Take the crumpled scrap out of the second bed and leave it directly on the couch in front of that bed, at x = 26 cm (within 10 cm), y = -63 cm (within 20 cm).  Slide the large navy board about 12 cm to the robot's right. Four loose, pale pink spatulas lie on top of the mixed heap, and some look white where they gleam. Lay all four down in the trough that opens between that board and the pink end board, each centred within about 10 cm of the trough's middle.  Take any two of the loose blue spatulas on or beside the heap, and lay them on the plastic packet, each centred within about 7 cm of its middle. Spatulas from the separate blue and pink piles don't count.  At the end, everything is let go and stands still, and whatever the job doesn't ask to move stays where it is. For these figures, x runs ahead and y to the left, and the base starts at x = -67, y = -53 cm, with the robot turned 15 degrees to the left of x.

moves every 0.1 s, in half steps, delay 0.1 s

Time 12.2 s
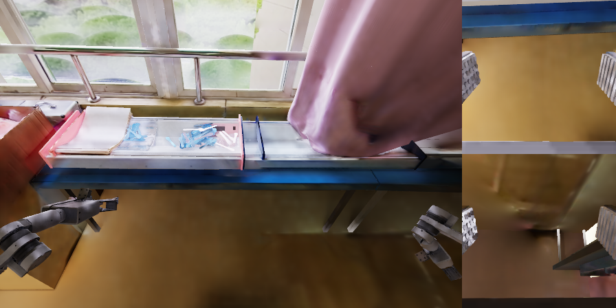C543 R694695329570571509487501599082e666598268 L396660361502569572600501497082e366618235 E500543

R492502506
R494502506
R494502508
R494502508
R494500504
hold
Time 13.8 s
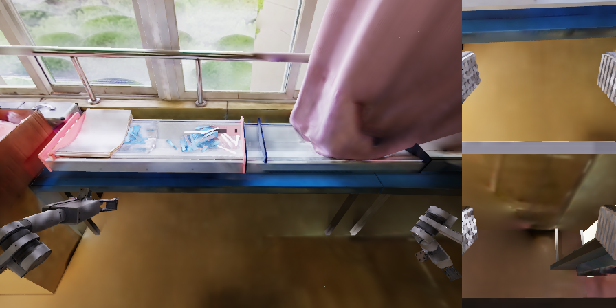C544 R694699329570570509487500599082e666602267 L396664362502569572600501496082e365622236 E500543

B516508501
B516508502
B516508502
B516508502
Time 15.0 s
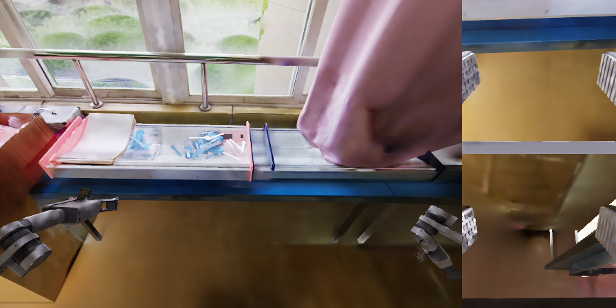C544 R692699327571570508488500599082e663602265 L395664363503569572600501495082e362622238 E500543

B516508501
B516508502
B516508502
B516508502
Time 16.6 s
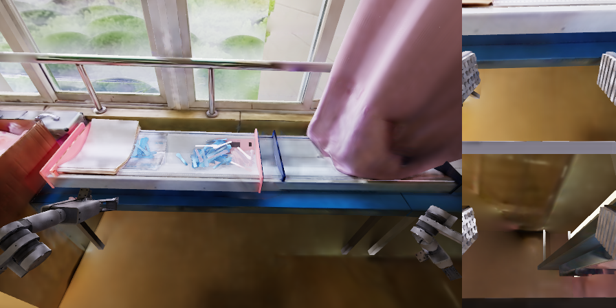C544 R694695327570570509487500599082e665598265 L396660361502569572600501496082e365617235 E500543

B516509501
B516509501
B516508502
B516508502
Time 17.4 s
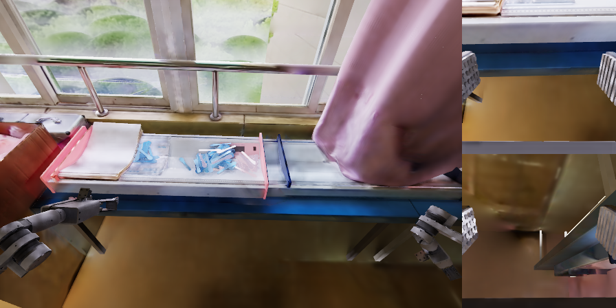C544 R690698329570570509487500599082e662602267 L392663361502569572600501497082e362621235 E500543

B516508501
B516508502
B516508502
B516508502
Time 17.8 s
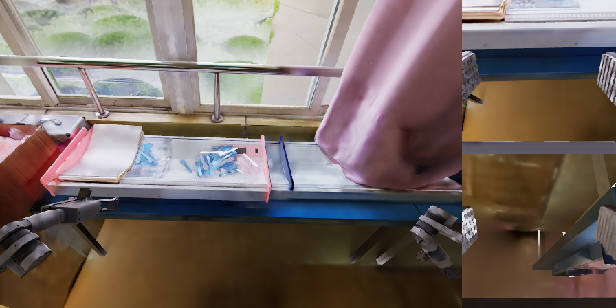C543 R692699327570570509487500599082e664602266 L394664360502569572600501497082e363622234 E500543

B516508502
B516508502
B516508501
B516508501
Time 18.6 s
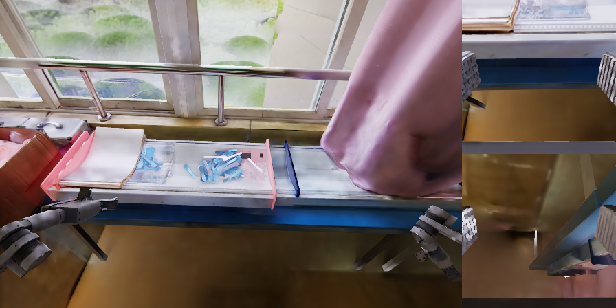C543 R695697328570570508488500599082e666600267 L398662363503569572600501496082e366620237 E500543

B516509501
B516509501
B516508502
B517508502
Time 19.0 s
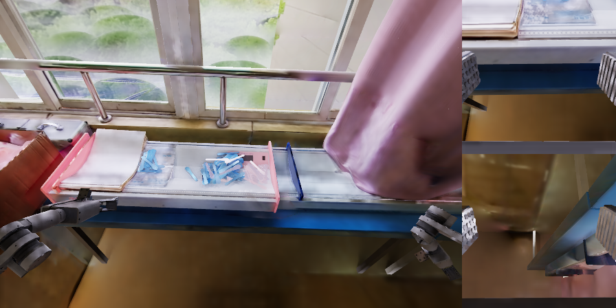C544 R689698327571570508488500599082e660601265 L392663363503569572600501496082e360621237 E500543

B516508502
B516508502
B516508501
B516508501
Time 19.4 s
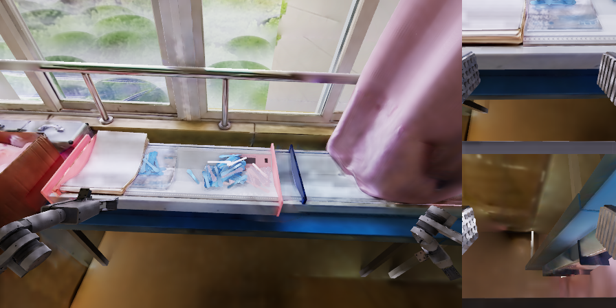C543 R691697329570570508488500599082e663600267 L394662364503569572600501496082e362620238 E500543

B516508502
B516508502
B516508502
B516508501
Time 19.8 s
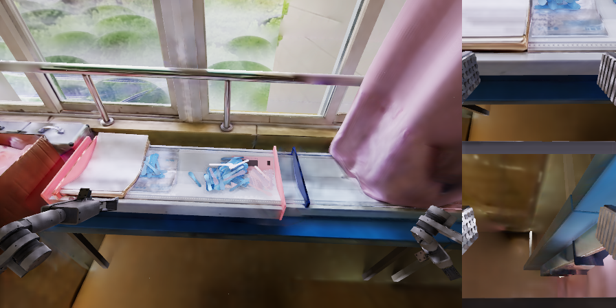C544 R688698327570570508488500599082e659601266 L390663362503569572600501496082e358620237 E500543

B516508501
B516508502
B516508502
B516508502
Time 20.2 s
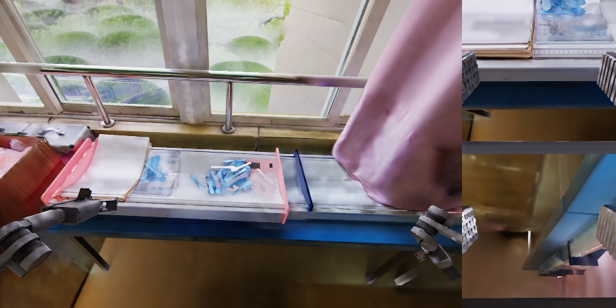C544 R691700329570570509487500599082e663603267 L394665360502569572600501497082e363623234 E500543

B516508501
B516508502
B516508502
B516508502
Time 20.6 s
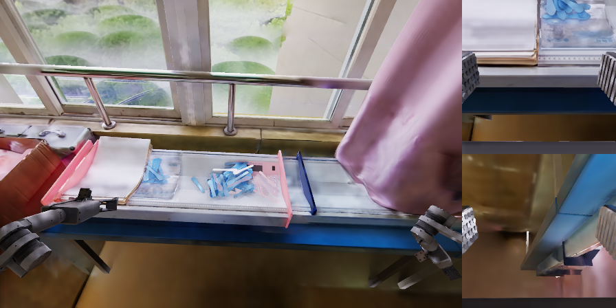C544 R690700329570570509487500599082e662603268 L393665363502569572600501496082e362623237 E500543

B516508502
B516508501
B516508501
B516509501
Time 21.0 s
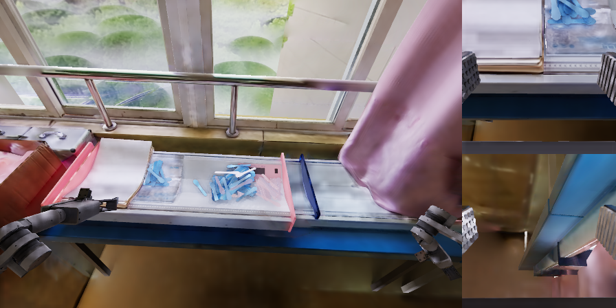C544 R694700328570570509487500599082e666603266 L396665360502569572600501497082e365623234 E500543

B516509502
B517509502
B517508502
B517508502
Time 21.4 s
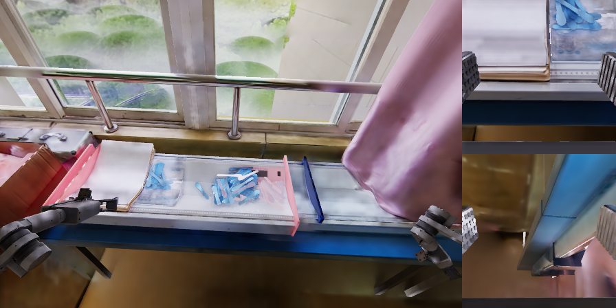C543 R691698333570570510486500599082e663601271 L393663362501569572600501498082e364620236 E500543

B516508501
B516508501
B516508501
B516508502
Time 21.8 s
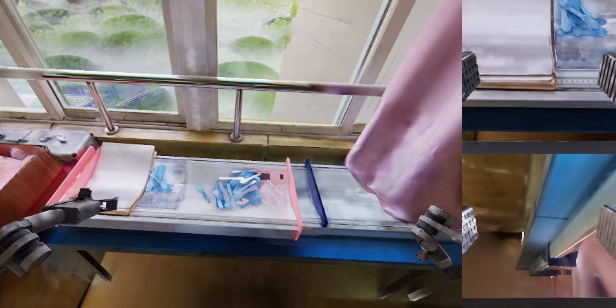C544 R691701324570570508488500599082e662604262 L394666360503569572600501496082e362624234 E500543

B516508502
B516508502
B516508502
B516508502
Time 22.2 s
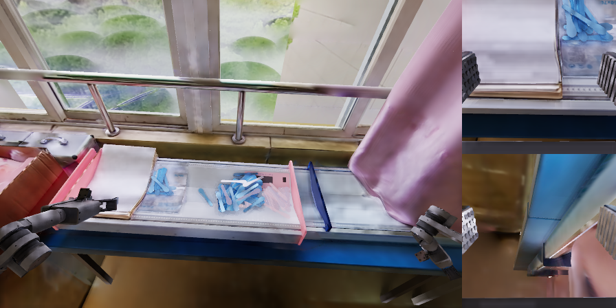C543 R693694326571570507489500599082e664597265 L396659365503569572600501495082e363617240 E500543

B516508502
B516508502
B516508501
B516508501
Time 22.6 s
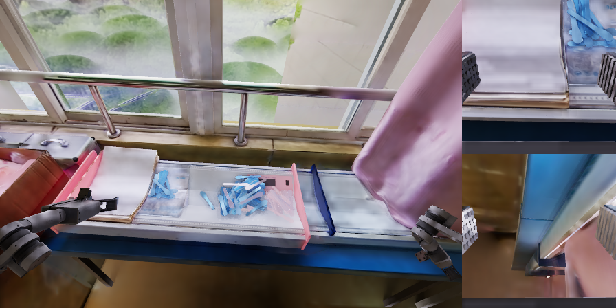C543 R695697331570570508488500599082e666600270 L397662367503569572600501496082e365620241 E500543

B516508501
B516508502
B516508502
B516508502
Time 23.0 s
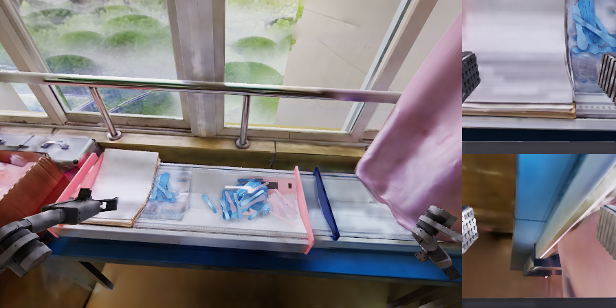C543 R693698327570570508488500599082e664602265 L396664362503569572600501496082e364621237 E500543

B516508502
B516508502
B516508501
B516508501
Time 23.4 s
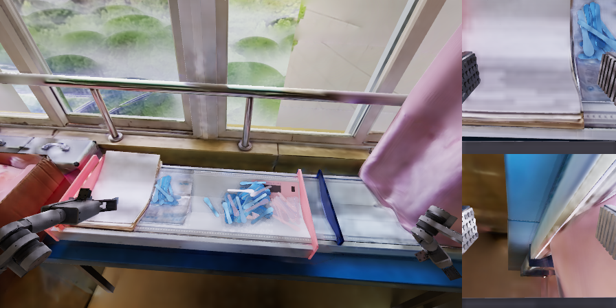C543 R692699326571570507490500599082e662603265 L395665366504569572600501494082e361622241 E500543

B516508502
B516508502
B516508502
B516508502
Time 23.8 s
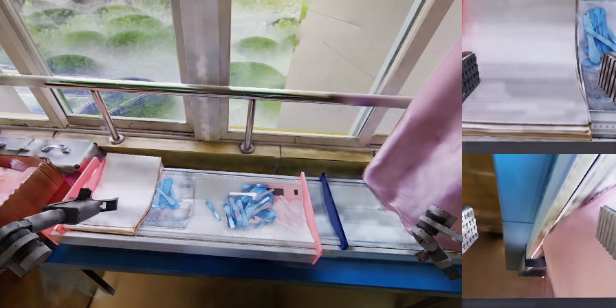C544 R694700330570570508488500599082e665603268 L396665365503569572600501496082e364623239 E500543

B516508501
B516508501
B516508502
B516508502
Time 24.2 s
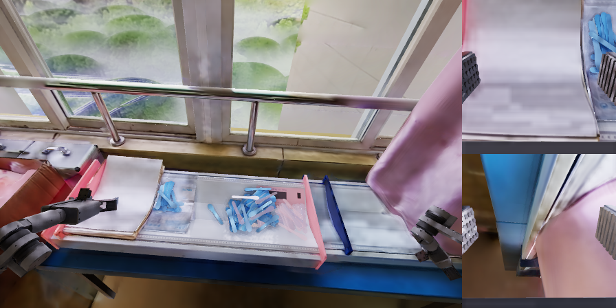C544 R693699329570570508488500599082e664602268 L395664364503569572600501496082e364622239 E500543

B516508502
B516508502
B516508501
B516508501
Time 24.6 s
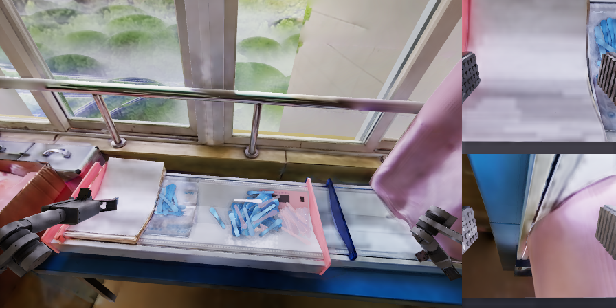C544 R693696329570570508488500599082e664599267 L396661363502569572600501496082e364618237 E500543

B516508501
B516508502
B516508502
B516508502
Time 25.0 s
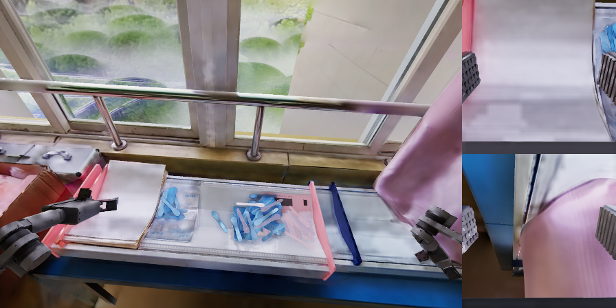C544 R690697326570570508488500599082e661600265 L393662362503569572600501496082e361619236 E500543

B516508502
B516508501
B516508501
B516509502
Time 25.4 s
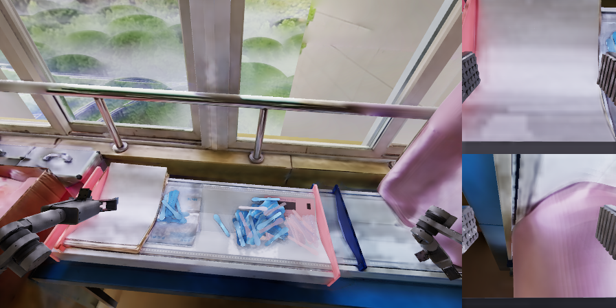C544 R693699334570570509487500599082e665602272 L396664368502569572600501496082e365622242 E500543

B516509502
B517508502
B517508502
B517508501
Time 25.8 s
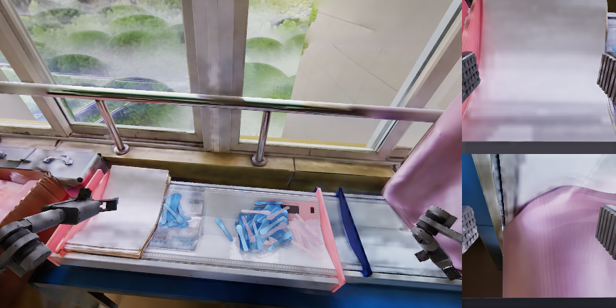C544 R690698326571570508488500599082e661601265 L393663363503569572600501495082e361621238 E500543

B516508501
B516508502
B516508502
B516508502
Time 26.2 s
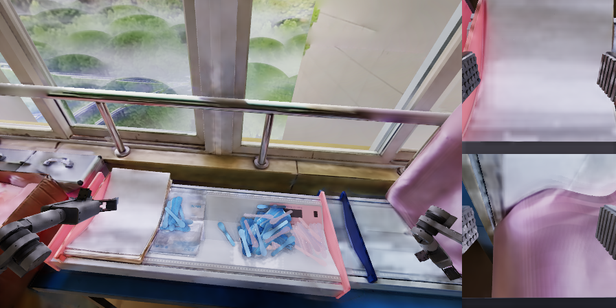C544 R691700329570570509487500599082e663604267 L393665361502569572600501497082e362623236 E500543

B516508502
B516508501
B516508501
B516508502
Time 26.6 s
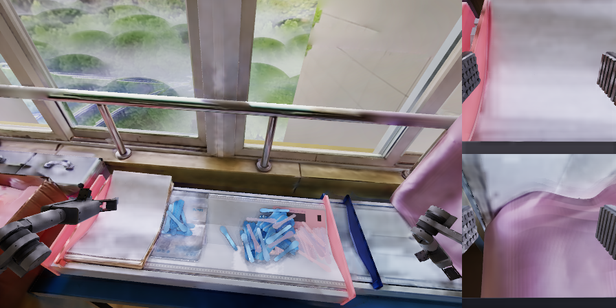C544 R693702324571570507489500599082e664606263 L397667363504569572600501494082e363625238 E500543

B516508502
B516508502
B516508501
B516508501
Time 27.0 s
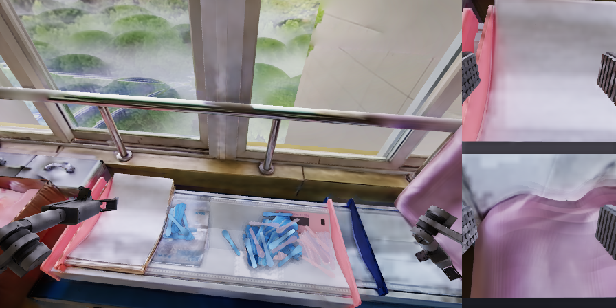C544 R695705329570570508488500599082e666608267 L398670364503569572600501496082e366627238 E500543

B516508502
B516508502
B516508502
B516508502
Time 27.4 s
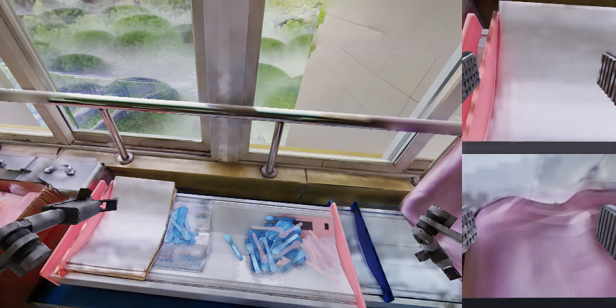C543 R685697334570570509487500599082e657600272 L388662367502569572600501497082e357619241 E500543

B512506501
B507504500
hold
hold
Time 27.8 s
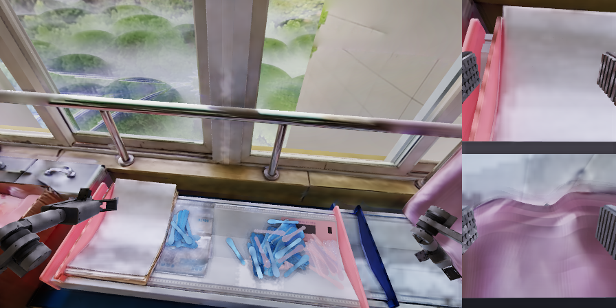C544 R688699326571570508488500599082e658602264 L390664362503569572600501495082e358621237 E500543

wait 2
R508510502500500498460
R516518505502500496460
R514518505502500496462
R514520503500498494482
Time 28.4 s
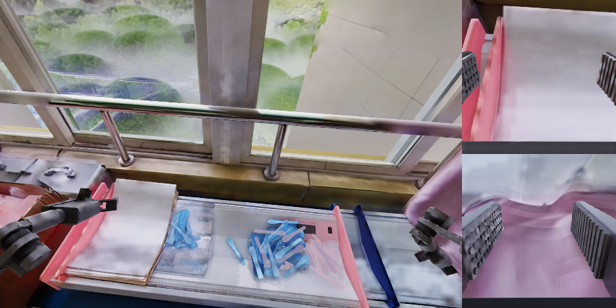C544 R690701327572569509488500599032e656604265 L390664362503569572600501495082e358621237 E500543

R514522505
R514522503500500496505
R516520505502500494500
R514520505502498494500
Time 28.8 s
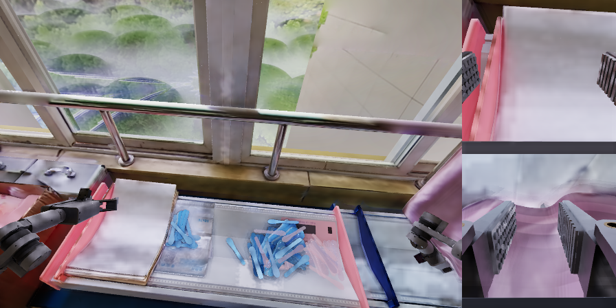C544 R694706328575565510487500599032e653606266 L390664362503569572600501495082e358621237 E500543

R514522503500498494500
R514522503
R512518505502500496500
R512516505
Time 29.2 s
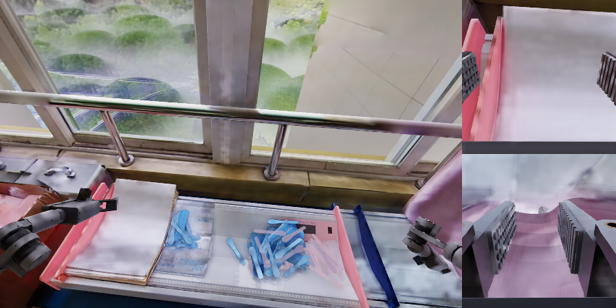C544 R697709329577563511486500599032e650609267 L390664362503569572600501495082e358621237 E500543

R510516504500498496500
R510512502
R506510502
R506510504500500498500
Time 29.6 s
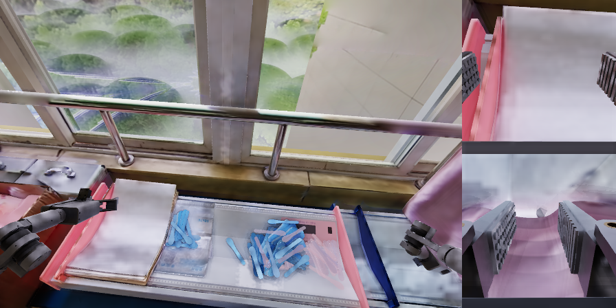C544 R699712329578561512485500599032e647611269 L390664362503569572600501495082e358621237 E500543

R506510504500500496500
R506510502
R506508502502500498500
R504506502
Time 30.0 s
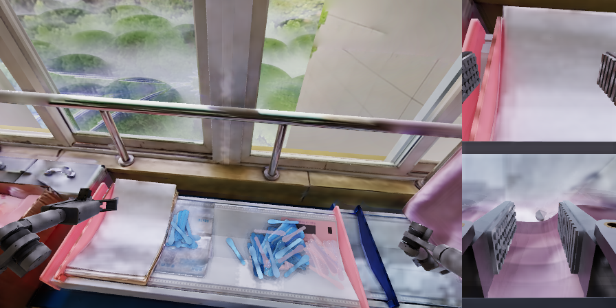C544 R701714330580559512485500599032e644612270 L390664362503569572600501495082e358621237 E500543

R504508502
R506508502500500498500
R504508502
R502508502500498498500
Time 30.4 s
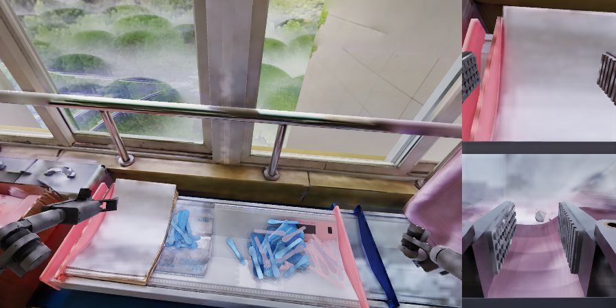C544 R702716330581558512484500599032e642613272 L390664362503569572600501495082e358621237 E500543

R504506502
R506506502
R506506504500500498500
R504506504
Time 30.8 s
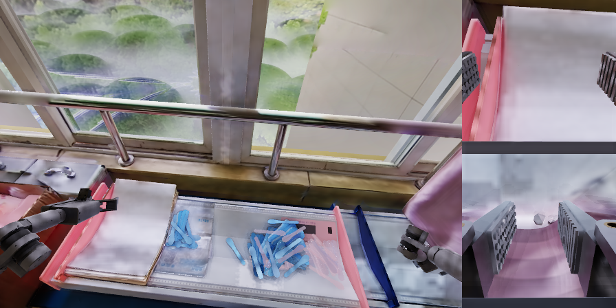C544 R703717331581557513483501599032e641614273 L390664362503569572600501495082e358621237 E500543

R502508502500500498500
R502506500
R500502500
hold
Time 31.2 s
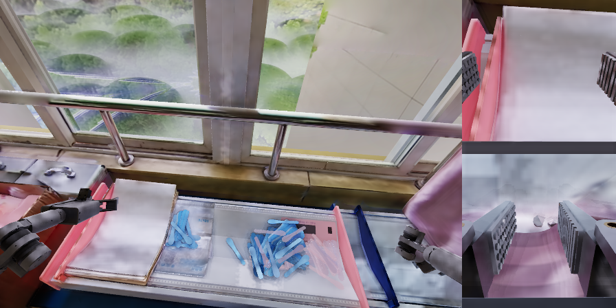C544 R704718331582556513483501599032e638615274 L390664362503569572600501495082e358621237 E500543

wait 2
R504502502
R508502502500498500500
R508500500
R508500500500496500500
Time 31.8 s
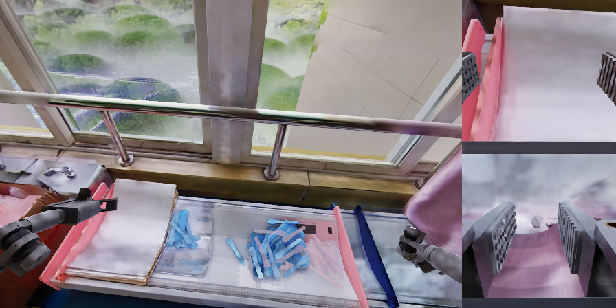C544 R704719332582556514483501599032e638614275 L390664362503569572600501495082e358621237 E500543

R508502500
R512502497500498500500
R510502500500496500500
R508500500
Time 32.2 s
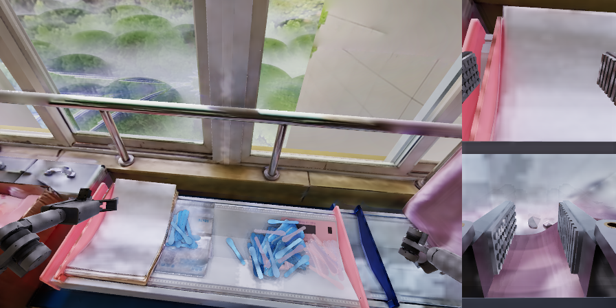C544 R706719332581557516480500598032e639614274 L390664362503569572600501495082e358621237 E500543

R508502500
R510502502500498500500
R510502500500496500500
R508502500
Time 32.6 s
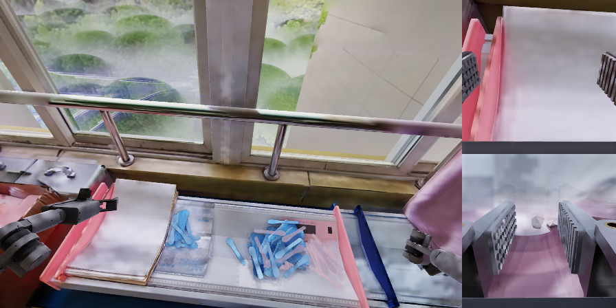C544 R708719332581556518478500598032e640614273 L390664362503569572600501495082e358621237 E500543

R508500500500498500500
R508500500500496500500
R510502500
R510502500500498498500
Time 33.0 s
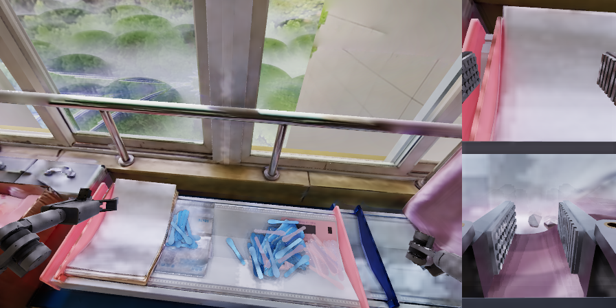C544 R710720332580557520476500597032e641613273 L390664362503569572600501495082e358621237 E500543

R508500500
R508502500500498500500
R510502502500496500500
R508500500
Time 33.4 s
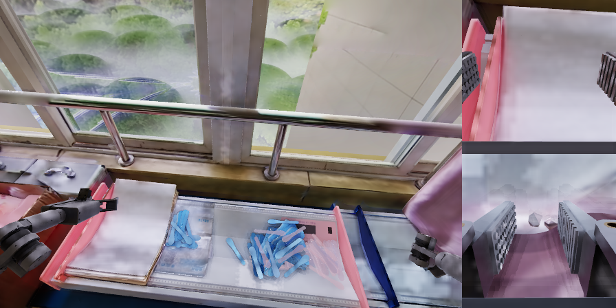C544 R712720332580556521474500597032e641613273 L390664362503569572600501495082e358621237 E500543

R508500500500498500500
R510502500500496500500
R510502500
R508502500500498500500
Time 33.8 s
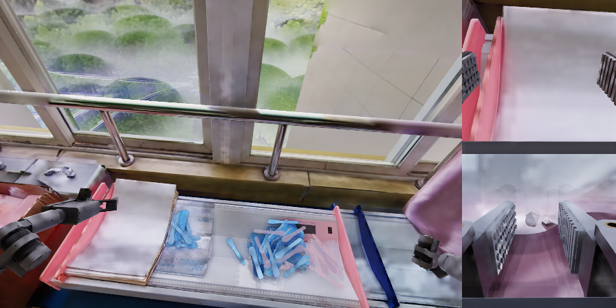C544 R713720332580556523472500596032e642613272 L390664362503569572600501495082e358621237 E500543

R508500500
R510500500500496500500
R510502502
R508502500
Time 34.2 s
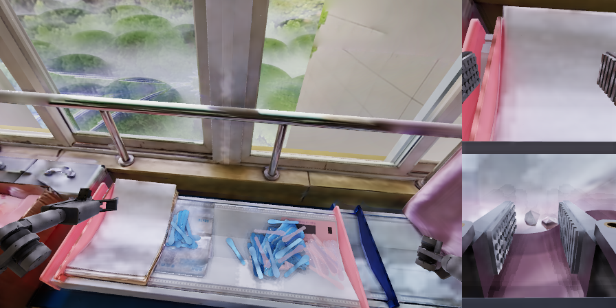C544 R715720333579556525470500595032e643613272 L390664362503569572600501495082e358621237 E500543

R508500502500498500500
R508500502
R510502502500496500500
R508502502
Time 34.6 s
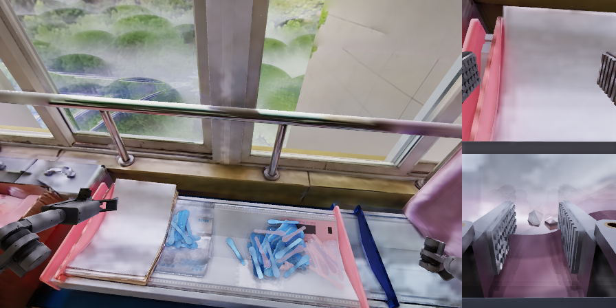C544 R717721333578556527467500595032e643613272 L390664362503569572600501495082e358621237 E500543

R510500500
R508500502500498500500
R508500502
R508500502500498500500
